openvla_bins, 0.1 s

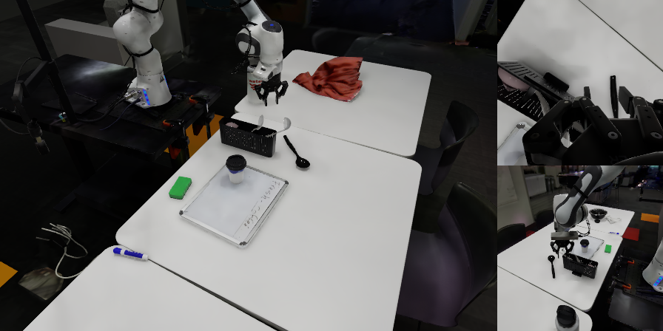R 97 -272 1403, 4 62 79, 98 -16 7, 44. Camera 929, 0 -75 -67

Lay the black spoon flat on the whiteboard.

132 131 132 125 125 127 130
